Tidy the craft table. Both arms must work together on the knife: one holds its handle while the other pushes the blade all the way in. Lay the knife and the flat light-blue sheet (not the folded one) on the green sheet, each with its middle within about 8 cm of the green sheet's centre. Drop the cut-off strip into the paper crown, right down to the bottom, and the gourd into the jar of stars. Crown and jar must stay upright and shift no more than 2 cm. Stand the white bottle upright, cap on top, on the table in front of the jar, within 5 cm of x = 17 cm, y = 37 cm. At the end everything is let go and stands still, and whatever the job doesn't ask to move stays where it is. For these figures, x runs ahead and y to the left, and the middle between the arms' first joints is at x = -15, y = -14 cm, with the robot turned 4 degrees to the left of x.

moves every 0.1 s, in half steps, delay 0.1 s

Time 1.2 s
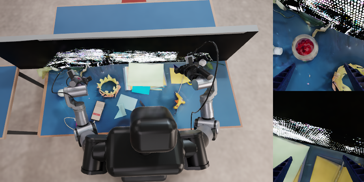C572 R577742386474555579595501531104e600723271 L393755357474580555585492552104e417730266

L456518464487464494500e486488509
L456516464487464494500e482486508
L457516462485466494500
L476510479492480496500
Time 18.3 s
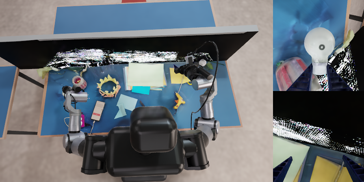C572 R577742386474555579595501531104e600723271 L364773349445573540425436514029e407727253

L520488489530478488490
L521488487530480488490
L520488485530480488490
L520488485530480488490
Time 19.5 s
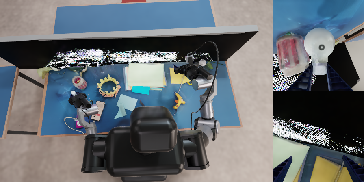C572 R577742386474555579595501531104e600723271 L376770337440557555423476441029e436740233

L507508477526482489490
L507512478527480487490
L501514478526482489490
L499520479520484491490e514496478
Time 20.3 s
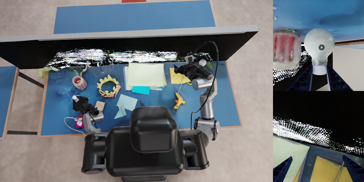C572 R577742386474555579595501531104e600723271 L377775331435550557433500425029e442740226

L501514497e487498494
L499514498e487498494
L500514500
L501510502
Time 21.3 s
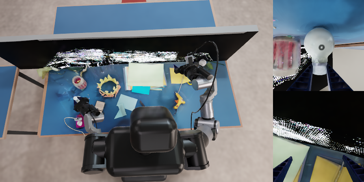C572 R577742386474555579595501531104e600723271 L377779331435550558433500425031e441740226

L499500498500500500523
L499500498500500500505
hold
hold
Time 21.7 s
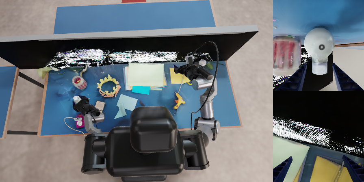C572 R577742386474555579595501531104e600723271 L377779331435550558433500425056e441740225

hold
L510460492489510506500
L519422487477518512500
L533430491476524517500
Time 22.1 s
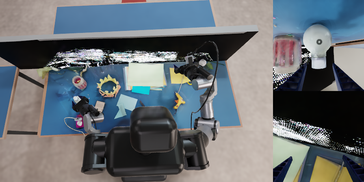C572 R577742386474555579595501531104e600723271 L378772329437552557429490430056e437738223

L543462496478526516500e440474474
L536488494475526515500e435472478
L527492497478528516500
L524496496478528516500
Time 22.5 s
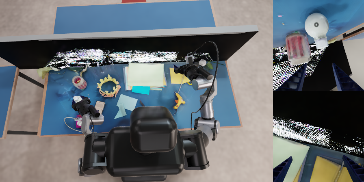C572 R577742386474555579595501531104e600723271 L385766329442555560420471448056e425733219

L523498494478528516500
L527496497478528516500
L526498495476526517500
L528498497478526516500
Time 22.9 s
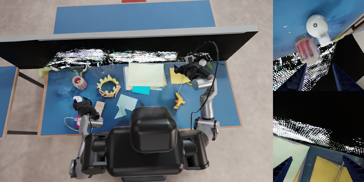C572 R577742386474555579595501531104e600723271 L389766328447558562416456468056e417728217

L530498496477528514500
L532500495477528514500
L533498497478528516500e479488507
L535500497478528516500e482490510
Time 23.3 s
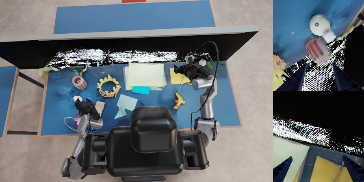C572 R577742386474555579595501531104e600723271 L396765327452562562418444493056e409724218

L533498497480526515500
L535500497478526516500
L537500496478528516500
L539500497478528516500
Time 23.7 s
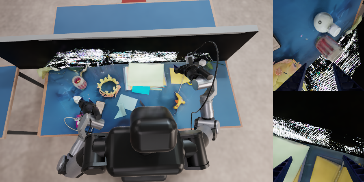C572 R577742386474555579595501531104e600723271 L402766326457567560426435518056e405721221

L539502495478528516500
L539502497478528516500
L539502495478526516500
L541502497480528515500e495506535
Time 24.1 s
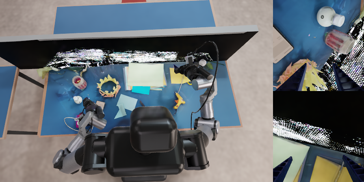C572 R577742386474555579595501531104e600723271 L411766324460572556442433546056e400719229

L540504495480528515500e500508536
L542506494482530515500
L543506496486534513500
L542508494487534513500
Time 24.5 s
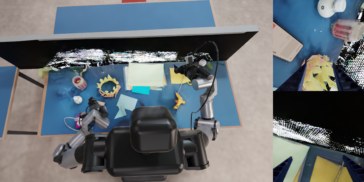C572 R577742386474555579595501531104e600723271 L418767323464575555459434563056e399719234

L542508494487534513500
L544508493487534513500
L544508492488534515500e501502515
L545510491488534515500e503506514
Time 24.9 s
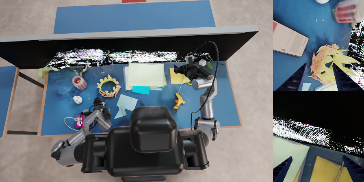C572 R577742386474555579595501531104e600723271 L428769322471577556487438578056e397718239

L547510490489534512500
L548510492489534512500
L545512491487534513500
L547512490487534513500
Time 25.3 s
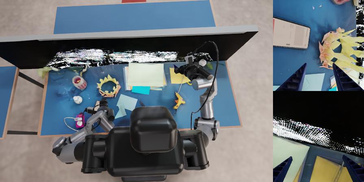C572 R577742386474555579595501531104e600723271 L437771320478580556512445583056e397719244

L547512490487534513500
L548514492487534513500
L548514492488534515500
L547514490488534515500
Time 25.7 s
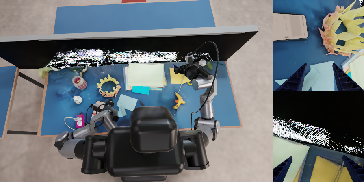C572 R577742386474555579595501531104e600723271 L447774318483583554538455581056e399720251

L549514490487534513500
L547516490487534513500e526516533
L548514492488534515500e529516535
L528510495492520509500
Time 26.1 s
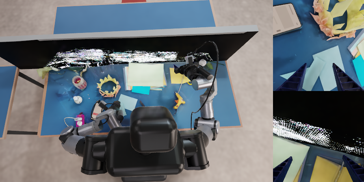C572 R577742386474555579595501531104e600723271 L457777316488586550561467572056e403723258

L524508496494518506500
L527510493492520509500
L530508496494520508500
L516506497496512506500
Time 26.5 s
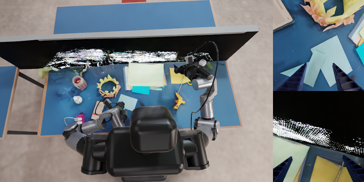C572 R577742386474555579595501531104e600723271 L462778315490587548572473564056e407724263

L511504496495510504500
L514506497495510504500e505494526
L516506499497510505500e506492530
L512504498497510505500
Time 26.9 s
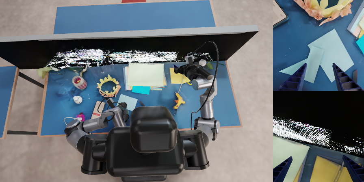C572 R577742386474555579595501531104e600723271 L465779314491588546577477560056e409724267

L511504496496510506500
L514504497496512506500
L512504498497508503500
L504504499
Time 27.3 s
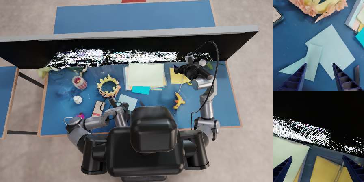C572 R577742386474555579595501531104e600723271 L468779314492589545581480555056e410724270

Le498492511
Le498492511
hold
hold
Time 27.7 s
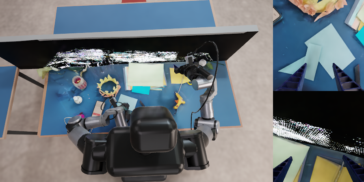C572 R577742386474555579595501531104e600723271 L468780314492589544581481555056e410723271

hold
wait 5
L497518503499514503500
L491534505496526508500
L483542506495528510500
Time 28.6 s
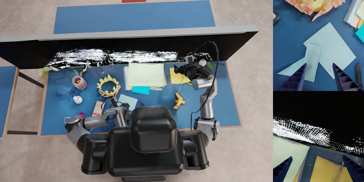C572 R577742386474555579595501531104e600723271 L467783314494590544587483547056e408721271

L487540506496528508500
L489526504497516505500
L491522503499512503500
L495522504499514503500
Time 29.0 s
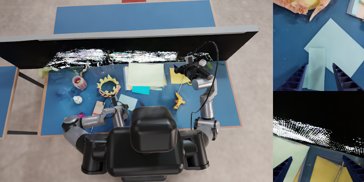C572 R577742386474555579595501531104e600723271 L466789315498590543593486534056e405719271

L490524501497512505500
L496516501499508503500
L496514501
L498514501
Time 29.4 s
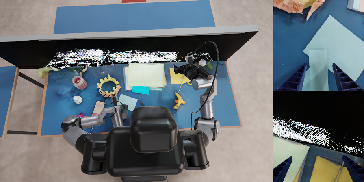C572 R577742386474555579595501531104e600723271 L465793316499591542595488529056e404718271

L497516499
L499516498
L499514498
L499508498
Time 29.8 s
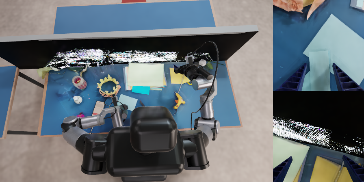C572 R577742386474555579595501531104e600723271 L465796316498590543595488529056e404718270

L501504497
L501504496
L501504496
L501504496
L501504496
L499504496
L499504496
L501504496
L501504496
L499504496
L499504496
L501504496
L501504496
L499502496
L499502496498500501460
L501502496498500501460
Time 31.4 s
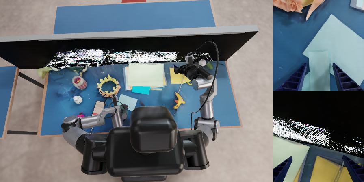C572 R577742386474555579595501531104e600723271 L465796316498591542595488529043e404718270

L499502498500500500460
L500500500500500500462
L499500498498500501462
L499500498498500501462
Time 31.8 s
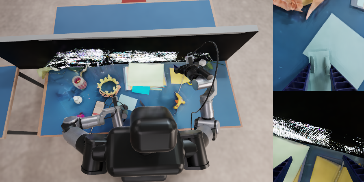C572 R577742386474555579595501531104e600723271 L465796316498591542595488529039e404718270

R486508477495498497500 L500470500
R474518456490496495500 L500440500
R467522446489494493500 L503422509
R480514465494496496500 L503450508
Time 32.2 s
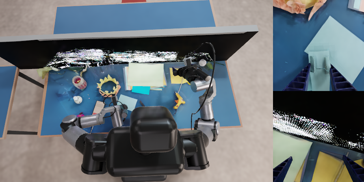C572 R573744379474560576595500533104e600724269 L464787315498591541595490529039e403716272

R478514465492496496493 L500448513
R471520453490496495493 L494436513
R464522445490494495495 L494422521503498501490
R478514465493496498500 L496452514
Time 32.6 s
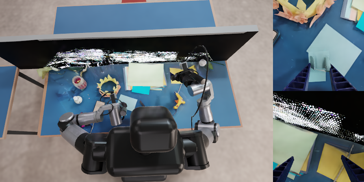C572 R568748370474565571594499535097e601725266 L463776316497592540595490530039e402712276

R480512467492496496495 L494452521
R474518454490496495500 L487442523498498501490
R466522444489494493500 L486426534e489438542
R478514465492496496500 L491450524e491444535
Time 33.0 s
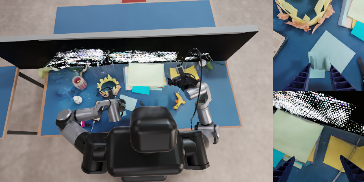C572 R564750363474570567593498538093e601726264 L462767319496592539595491531039e401707280

R478514465492496496500 L491450524501500502490
R472518455490494495500 L488444521496498501490
R464522445490494495500 L484428539501496502490
R478514465493496498500 L489454525e493438522
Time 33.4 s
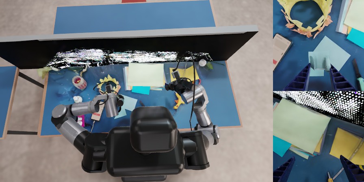C572 R558754353475576561591497541093e600726262 L459755324495593537594493532039e400695286

R476514462492496496492 L486454528501498502490e489430518
R470518449489496493492 L477448533
R464522443488492496495 L481440542500496500490
R464522445488492496495e508494497 L476450546498494501490
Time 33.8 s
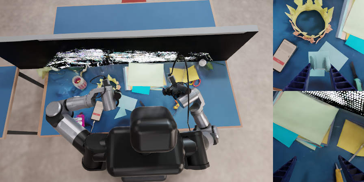C572 R552758344475580554590497544086e600727261 L456746330494593535594494533039e399684289

R465524440487494494500e511492502 L468458555497494503490e499444509
R466520444489494493500 L468464555497494503490e501444508
R465518446489494493500 L465476558497494503490
R464520443489492493500 L464488561495494504490
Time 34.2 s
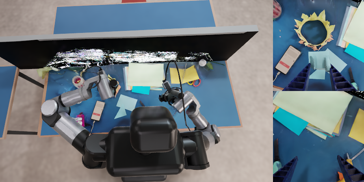C572 R546762332478586546588497547082e600727262 L449739341490594532593497536039e399677291

R464518445490492495500e511488515 L465494558494494502490
R464520445488494496492e514484523 L474512543
R466520444489492493492 L481528532498498501490e506496506
R467520446490492495495 L487534523e506496506
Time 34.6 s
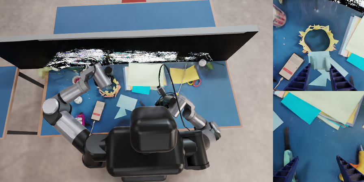C572 R539767321480590538586498551075e600726265 L444742350489595529592499539039e400677292

R464520445488494496495e494494527 L491546516
R464522445487494494500e495490540 L496564506
R471518453489492493500 L501564497
R475520458490492495500 L499560498
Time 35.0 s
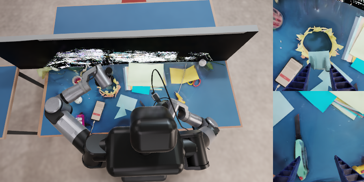C572 R532771310482594529584499555071e598726269 L442753352488595529592500539039e401680292

R478522459490494495500e491494529 L500562500
R481522462490496495500e495488535 L501564496
R489512480494496496500 L501538497
R492518484 L501528497
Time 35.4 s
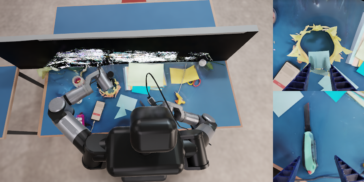C572 R529775303484596523582500557071e596725274 L442764352488595528592500539039e402685292

R492524484e510486511 L503528501
R493526479e514482516 L501532497
R500520487 L502524499
R498518488 L503520501
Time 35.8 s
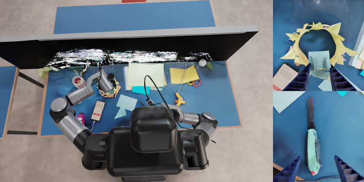C572 R527779300483596523582501558071e597723275 L442769352488595529592500539039e402688292

R498516488 L503516501
R496514489e506486519 L500514500
R497512491e506482525 L502514499
R501512496 L502516499
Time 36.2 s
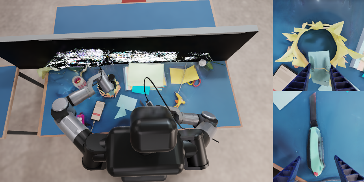C572 R527782298483596522582501557071e598723276 L442772352488595529592500539039e403690292

R498510494 L502512499
R499506496 L500506500
R499502496e501494510 Le504510499
Re501494510
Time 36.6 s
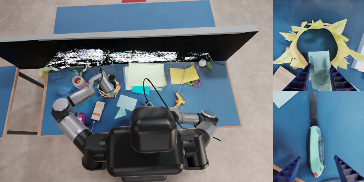C572 R526783297484596522582501557071e598722277 L442774352488595529592500539039e403691292

hold
L503496501
hold
hold
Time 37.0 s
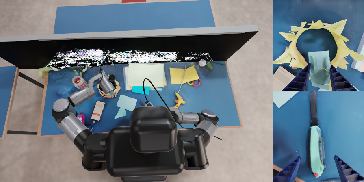C572 R526783297484596522582500557071e598721278 L442774352488595529592500539039e403691292

hold
hold
hold
hold
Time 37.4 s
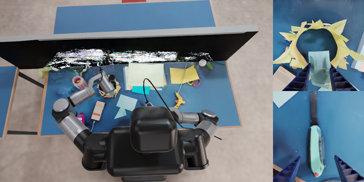C572 R527783297484596522582500557071e598721278 L442774352488595529592500539039e403691292

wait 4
L494500513
L491498522
L488496527
L495498516
L493500511
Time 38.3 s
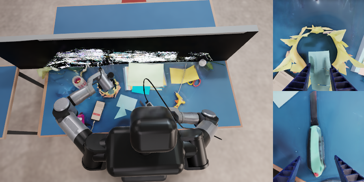C572 R526783297484596522582500558071e598721278 L441774355488595528592500539039e404691292

L491500511
L487500513
L487498513
L487500513
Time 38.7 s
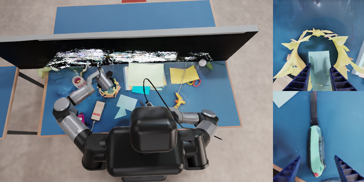C572 R526783297484596522582500558071e598721278 L439774357488595528592500539039e404691293

L489498512
L494498506
L497498505
hold
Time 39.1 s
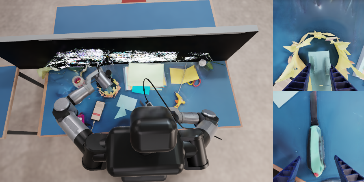C572 R526783297484596522582500558071e598721278 L438774358488595528592500539039e404691293

hold
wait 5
L497504503
L496510508
L496512508
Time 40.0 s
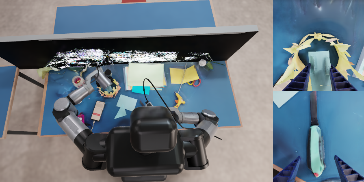C572 R526783297484596522582500558071e598721278 L437774360488595529592499539039e404691293

L497512503
L498508501498498501514
L501506497498498501513
L501502497498500501511
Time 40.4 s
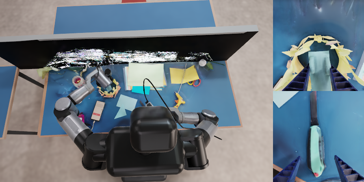C572 R526783297484596522582500558071e598721278 L437775361488595529592499540050e405692293

hold
hold
L499502496
hold
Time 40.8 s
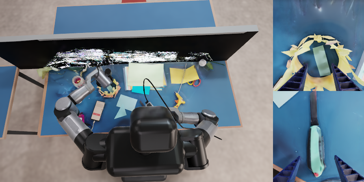C572 R526783297484596522582500558071e598722277 L437776360488595528592500539051e405692294

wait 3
R495530497500502500500
R489558493500506500500
R494548487
R499528492 L500470500
R500522500 L500440500
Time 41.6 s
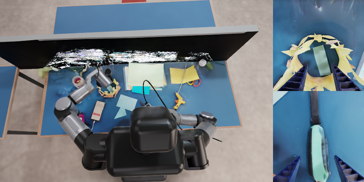C572 R525791297484596523583501555071e597723275 L437774359488596527592501540051e405691294

R499524498 L503422509
R499516498e498498507 L503452508
R499510498e499496509 L502452506
R503508501 L503438501
